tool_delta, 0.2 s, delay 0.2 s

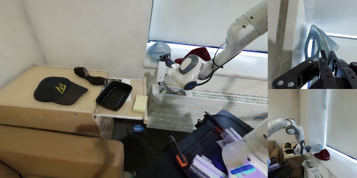R 225 402 851, -28 3 96, -6 -100 2, 9. Camera 506, 4 64 77, 100 -7 0

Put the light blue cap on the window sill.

R500502499500500500539
